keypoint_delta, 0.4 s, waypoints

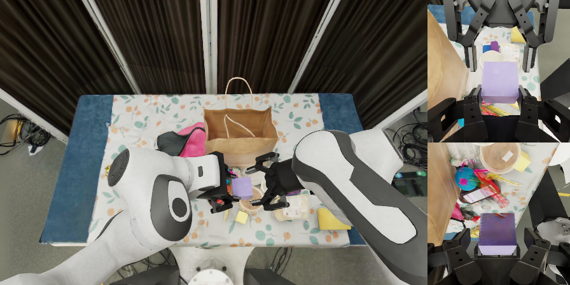R 83 644 138, -68 73 -6, 9 0 -100, 74. L 33 640 134, 63 77 5, 9 -1 -100, 45. Camera 874, -3 92 38, 100 3 0

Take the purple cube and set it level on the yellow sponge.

R500500500504500460496500540 L500500500498501520502500481
